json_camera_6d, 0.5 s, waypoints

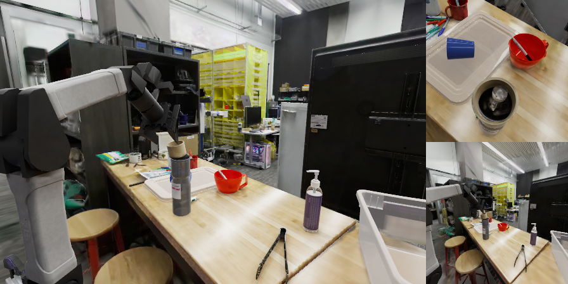R -155 -3 709, 28 46 84, 95 -3 -30, 74. Camera 446, 0 -98 -20
{"arm": {"position": [-0.155, -0.003, 0.709], "rotation": [0.110, -0.886, 0.451, 0.954, -0.033, -0.298], "gripper": 0.074}}

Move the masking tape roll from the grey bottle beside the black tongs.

{"arm": {"position": [-0.130, 0.022, 0.795], "rotation": [0.102, -0.893, 0.439, 0.955, -0.036, -0.294], "gripper": 0.074}}
